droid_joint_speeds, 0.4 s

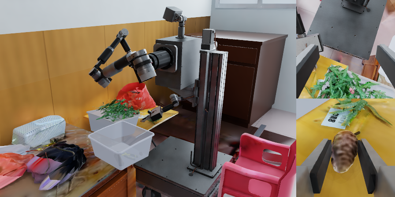R joints 97 -68 -142 -96 -17 29 41, 353 -79 16, 74 46 -49, 53 -85 0, 23. L joints -151 -95 150 -100 -97 112 54, 277 46 436, -52 -12 -85, -33 94 7, 52. Camera -795 1445 896, 55 -76 -34, -81 -59 0

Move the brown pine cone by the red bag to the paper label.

[-0.02, -0.04, 0.02, 0.16, -0.10, -0.13, 0.07, 1.00, 0.00, 0.00, 0.00, 0.00, 0.00, 0.00, 0.00, 0.36]
